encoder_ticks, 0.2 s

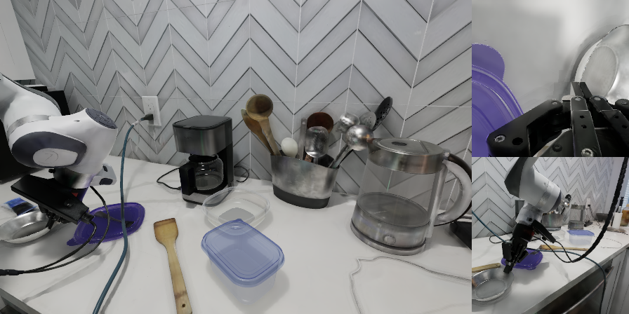R joints 11 3 7 -134 42 121 -39, 405 265 30, -30 51 -81, -40 70 59, 2. Camera 242 -422 400, 78 51 -36, 53 -84 -3
2174,2082,2132,527,2524,3427,1600,2

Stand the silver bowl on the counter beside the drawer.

2178,2088,2133,531,2530,3433,1595,0
